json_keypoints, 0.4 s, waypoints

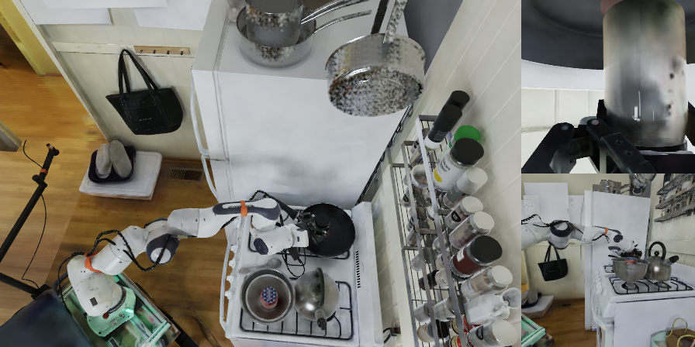R 806 -527 136, 87 -30 -40, 33 94 1, 64. Camera 163 -715 1517, 41 34 -85, 65 -76 0
{"arm": {"points": [702.2, -491.3, 184.5, 792.0, -567.1, 135.9, 820.1, -487.8, 136.9]}}

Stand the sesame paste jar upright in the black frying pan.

{"arm": {"points": [705.2, -496.0, 160.7, 800.7, -556.5, 114.8, 816.7, -514.9, 114.9]}}
